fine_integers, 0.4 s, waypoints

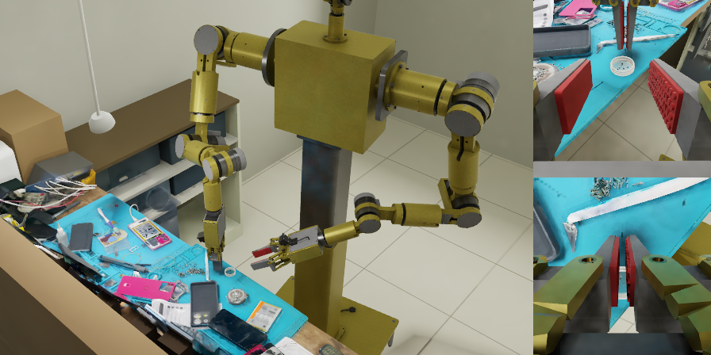R 406 -145 33, -1 0 -100, -93 -38 1, 4. L 357 -38 65, 43 -80 -42, -88 -47 -1, 44. Base. Camera 1494 696 1283, -70 -43 -56, -52 85 0
40623,-14465,3275,25998,-17521,-207,445,35659,-3818,6531,19471,-11707,12438,4390,0,0,0

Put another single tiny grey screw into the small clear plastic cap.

40924,-14315,2235,25958,-17634,-221,1168,35664,-3806,6531,19466,-11734,12449,4550,0,0,1
